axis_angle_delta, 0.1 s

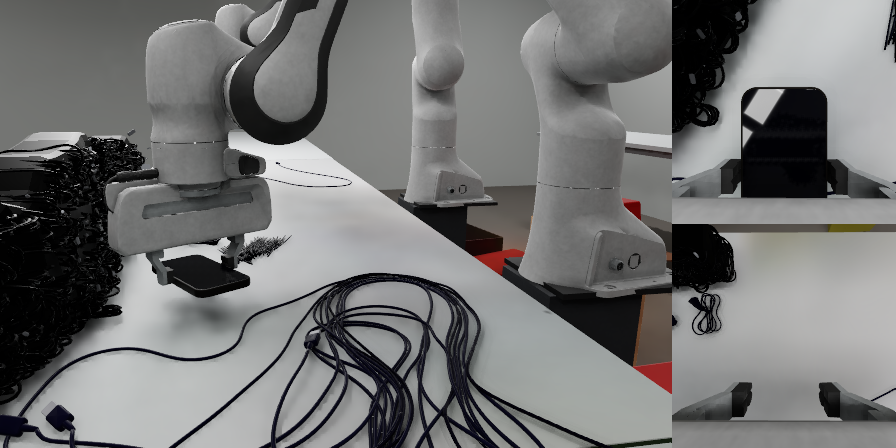R 491 -411 192, 0 -1 -100, 0 -100 1, 59. L 534 354 56, 0 0 -100, -85 -53 0, 72. Camera 468 1012 261, -16 -96 -23, -99 16 0

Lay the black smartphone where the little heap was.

right position: 0.0 0.0 0.0; rotation: 0.28 0.36 0.89 0.1; gripper: 6.1
left position: 0.0 -0.1 0.0; rotation: -0.12 -0.97 0.21 0.1; gripper: 6.5
